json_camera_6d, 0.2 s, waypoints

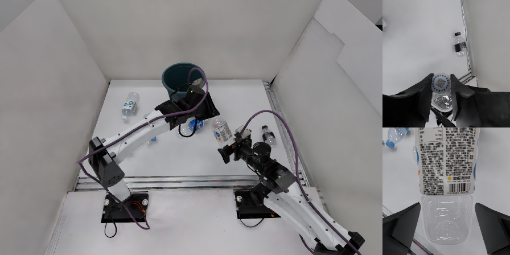R 163 76 743, -55 -48 69, 81 -49 31, 86. L 98 -62 716, 61 -21 77, 74 -22 -64, 28. Camera 854, 1 -52 -86
{"right": {"position": [0.163, 0.076, 0.743], "rotation": [-0.192, -0.727, -0.659, 0.814, -0.493, 0.308], "gripper": 0.086}, "left": {"position": [0.098, -0.062, 0.716], "rotation": [-0.304, -0.952, -0.017, 0.735, -0.224, -0.640], "gripper": 0.028}}

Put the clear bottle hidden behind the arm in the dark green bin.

{"right": {"position": [0.183, 0.093, 0.732], "rotation": [-0.197, -0.732, -0.652, 0.812, -0.494, 0.309], "gripper": 0.086}, "left": {"position": [0.099, -0.063, 0.715], "rotation": [-0.304, -0.952, -0.016, 0.734, -0.224, -0.641], "gripper": 0.022}}
